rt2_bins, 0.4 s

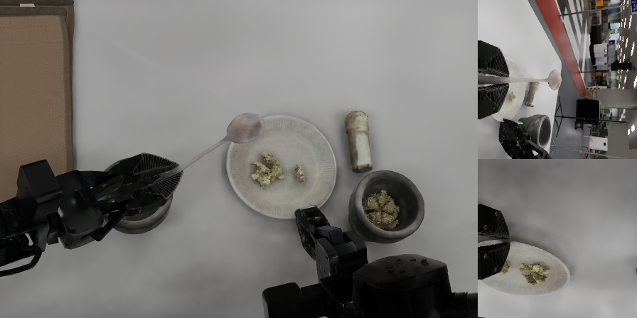R 396 -214 23, 68 18 -71, 69 17 70, 6. L 426 -11 151, 43 -87 -24, -90 -44 0, 9. Camera 148 4 915, 36 -13 -92, -5 -99 12

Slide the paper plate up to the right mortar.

0 128 128 128 128 129 128 200 128 128 128 128 128 128 255
